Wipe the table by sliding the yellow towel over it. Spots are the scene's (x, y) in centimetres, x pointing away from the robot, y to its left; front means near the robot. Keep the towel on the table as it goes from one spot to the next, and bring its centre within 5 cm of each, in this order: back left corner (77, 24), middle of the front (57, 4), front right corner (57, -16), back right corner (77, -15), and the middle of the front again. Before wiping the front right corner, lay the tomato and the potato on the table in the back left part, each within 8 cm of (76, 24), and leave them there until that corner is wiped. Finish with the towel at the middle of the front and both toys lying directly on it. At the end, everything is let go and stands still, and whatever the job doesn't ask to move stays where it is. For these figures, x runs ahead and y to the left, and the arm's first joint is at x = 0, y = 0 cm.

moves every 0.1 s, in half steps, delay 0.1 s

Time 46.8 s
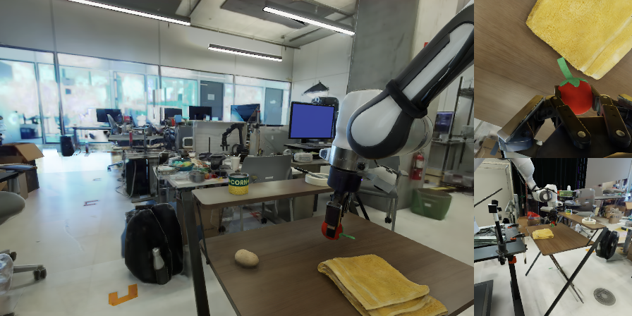C510 R558569392492600506442500418044e620435312

R338514522506516500490
R350518521506516500490
R377534523504512498490
R400548524504510498490
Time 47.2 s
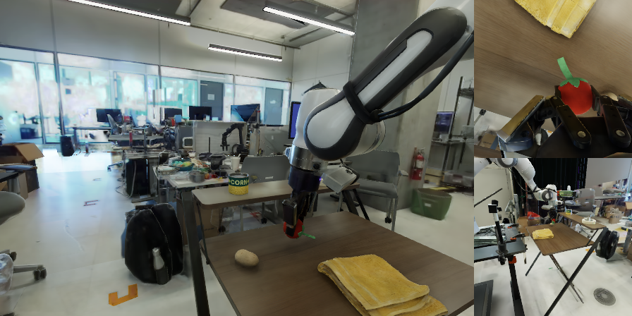C510 R535570392491599507438500421044e609445311

R434568527505508497490
R461582530504506495490
R479576527504504495490
R486564522503504497490
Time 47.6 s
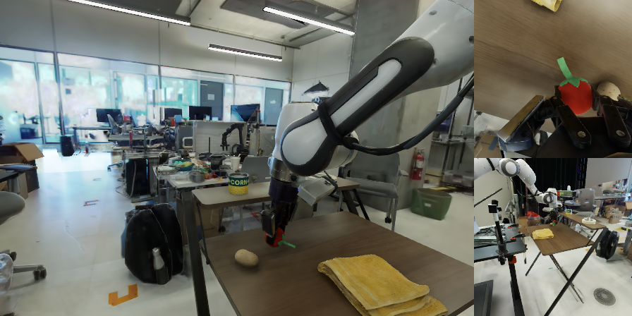C510 R528580394491599508437500422044e604456312

R489546519504504498490
R488534514
R490520512
R489510509
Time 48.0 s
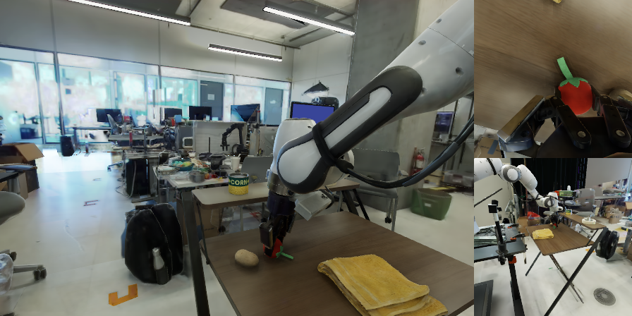C510 R528586395491599508436500423044e603463313

R491506508504502495524
R492504503504502495524
R493504502504502495524
R496504502504502495518
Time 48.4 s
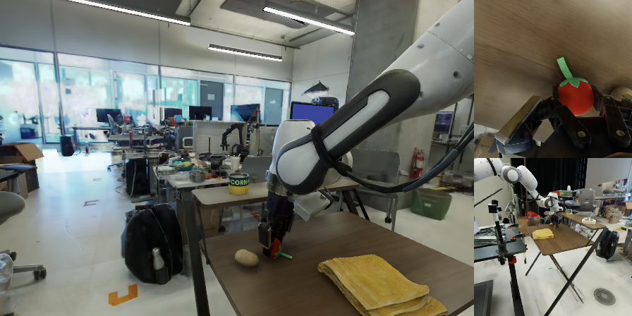C510 R527586396491599508436500423059e603465313

R496504502503502497509
R496502502
hold
hold
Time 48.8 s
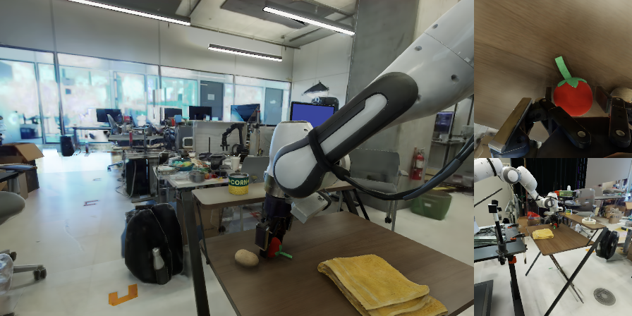C510 R526587396492599509436502423068e602466312

R503498503
hold
hold
hold
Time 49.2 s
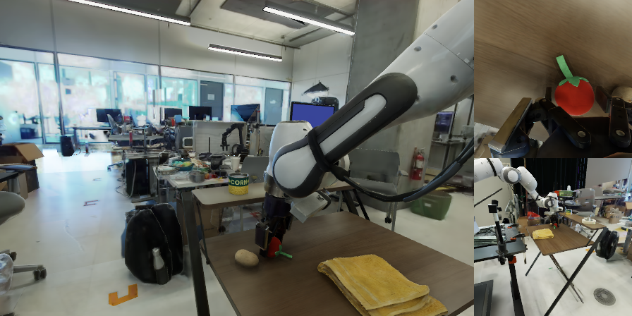C510 R526587396492599510436502423068e602465312

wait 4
R504478495
R505456494
R513416488
R521382479
R547376461497504497495
R570384444494506498495
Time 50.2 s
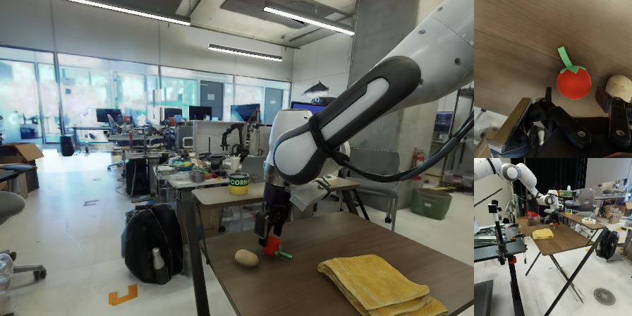C510 R526575398491599512435503424067e603457311

R609416423491518495480
R639446406487528494484
R663470395488534495472
R674482391490536496482
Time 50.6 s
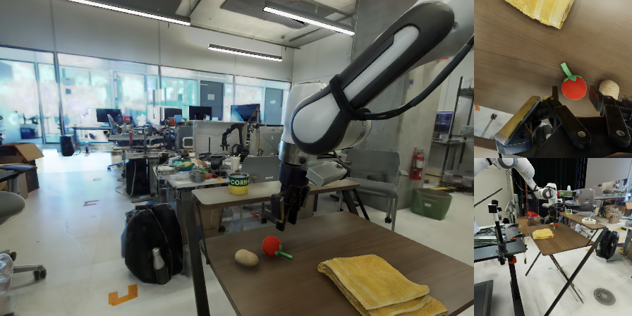C510 R540566390496600507427502431047e608440308

R676486388491536498471
R672482387491536498477
R655478394494532498476
R639476404496530499485
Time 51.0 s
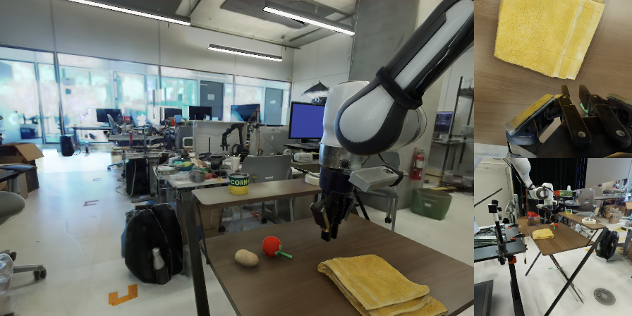C510 R565567379500600502416501446018e616427304

R612476417497524500484
R590478430499520502489
R563480446500514503494
R544484459502510504500
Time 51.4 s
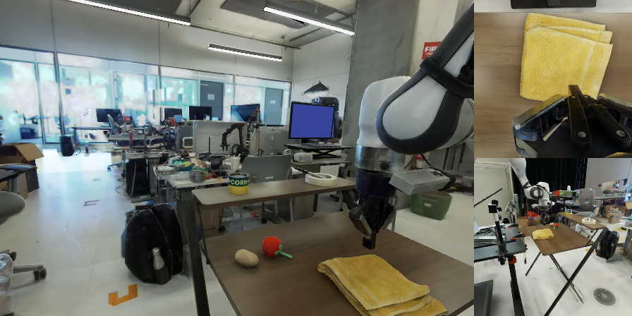C510 R579566370502600499410501456002e621419300

R525486471503506503500
R514488478
R507488485
R505488488
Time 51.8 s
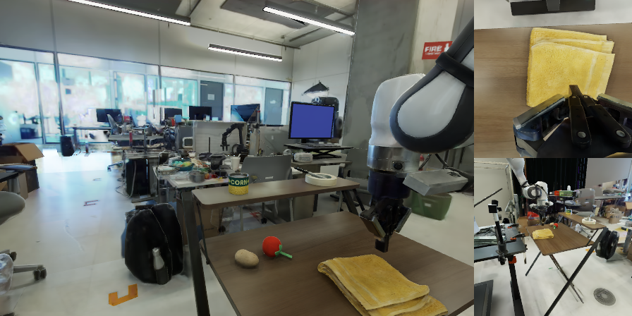C510 R582566368502600498409501458000e622417298

R505490488
R505490488
R505490488
R502492491
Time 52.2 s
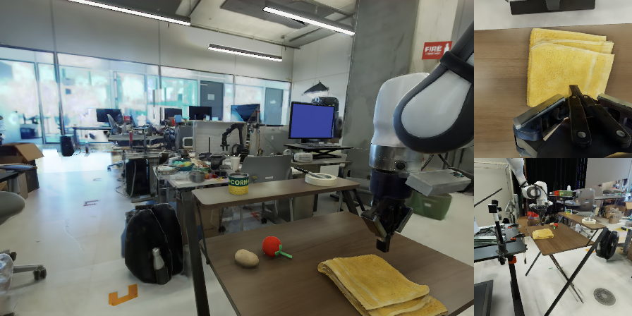C510 R582565367501600499409501458000e623416298

R501494496
hold
hold
R497502500
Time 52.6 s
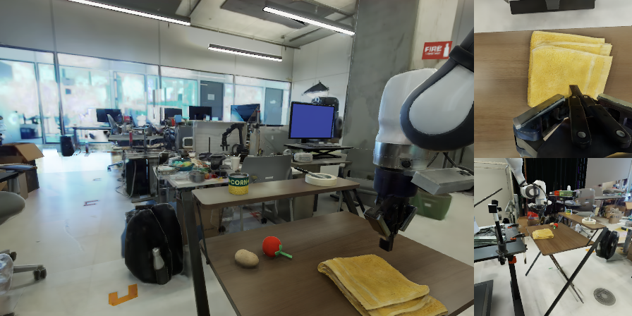C510 R583564366501600500409501458000e623415297

R497504503
R497504503
R497504503
R497504503
R497504503
R497504503
R497504503
R495528506
R494554510
R491586513
R490608518
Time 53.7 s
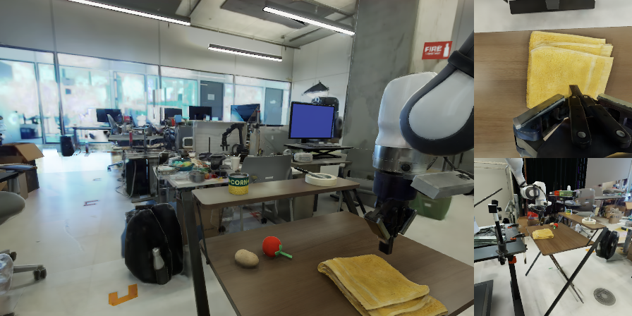C510 R582568366501600500409500458000e622418299

R490604518
R491592516
R493570515
R495554512
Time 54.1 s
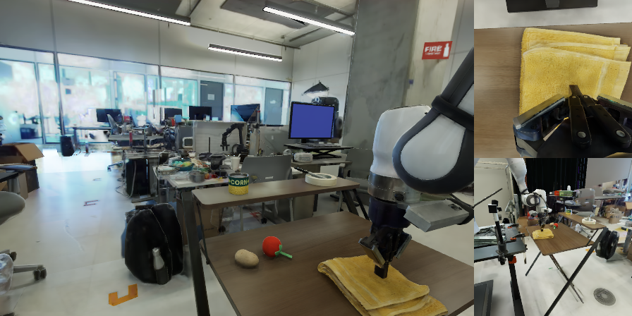C510 R582582366501600499409500458000e618425305

R495532512
R496518510
R496514510
R498514509
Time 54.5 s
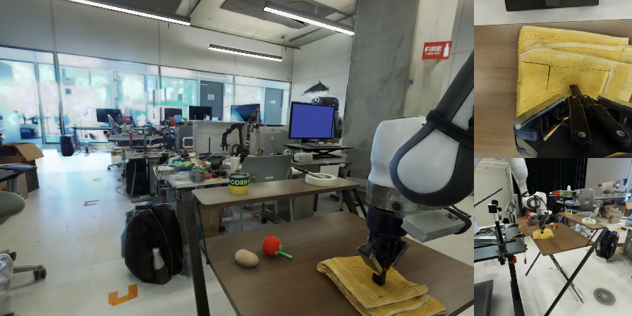C510 R582584366501600500409500458000e617428306

R513514516
R529512522
R558514537
R584514546
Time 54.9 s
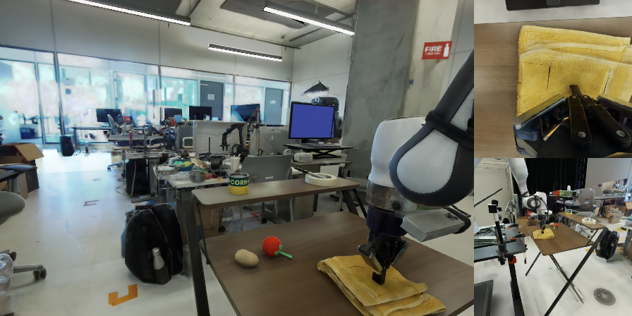C510 R584584368501600500409501459000e619428307

R607514553
R619514558
R625514558
R622514555499494502500
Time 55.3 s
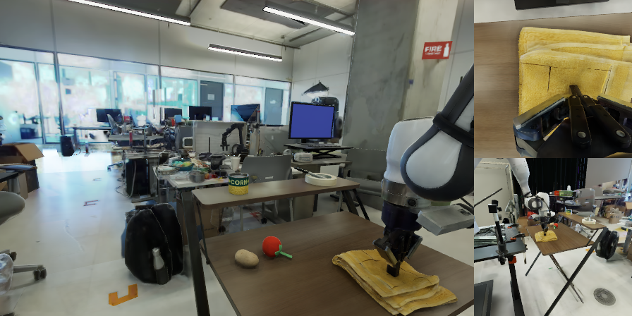C510 R599584377501600501408501460000e625429311

R617514554497494503500
R614514551497494503500
R611514552496494502500
R610514550496494502500
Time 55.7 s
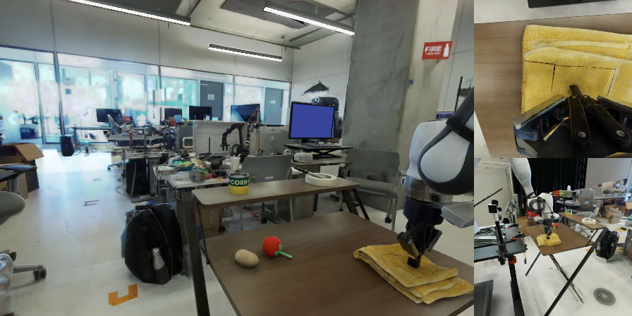C510 R617585385501600502408502460000e634430314

R593514551496494502500
R579514550494494500500
R537516558496494502500
R499516568497494503500
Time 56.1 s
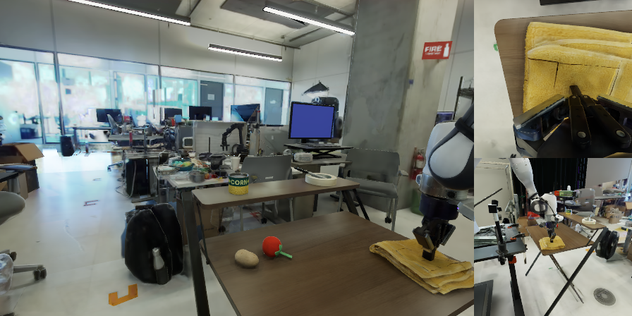C510 R630585394501600503408502460000e640433317

R463516582502494504500
R442518595502494504500
R429518603505496504500
R425518607503496503500
